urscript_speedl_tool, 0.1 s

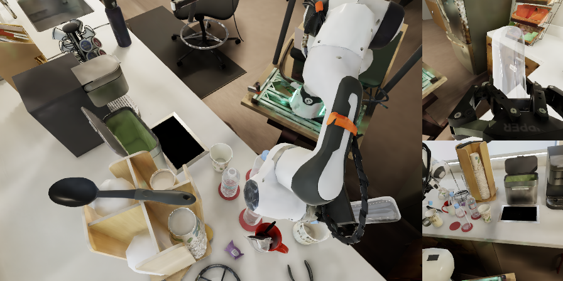R 400 659 163, 91 42 -2, -3 1 -100, 60. Camera 923, 0 85 52, 100 0 0

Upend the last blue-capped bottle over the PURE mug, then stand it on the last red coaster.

speedl(in_tool([-0.030, -0.037, -0.012, 0.07, -0.68, -0.01]), a=5)
rq_move(195)
